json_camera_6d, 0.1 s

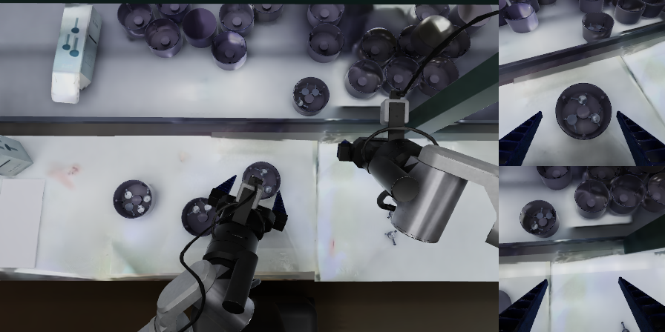R 253 -49 743, 2 -36 93, 100 4 0, 98. L 16 45 789, 27 -63 73, 94 34 -5, 102. Camera 859, 0 -16 -99
{"right": {"position": [0.253, -0.049, 0.743], "rotation": [0.033, -0.933, -0.358, 0.999, 0.037, -0.004], "gripper": 0.098}, "left": {"position": [0.016, 0.045, 0.789], "rotation": [0.211, -0.700, -0.682, 0.940, 0.336, -0.054], "gripper": 0.102}}

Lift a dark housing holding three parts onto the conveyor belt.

{"right": {"position": [0.253, -0.049, 0.743], "rotation": [0.033, -0.933, -0.358, 0.999, 0.037, -0.005], "gripper": 0.098}, "left": {"position": [0.022, 0.046, 0.791], "rotation": [0.212, -0.696, -0.686, 0.938, 0.341, -0.056], "gripper": 0.103}}
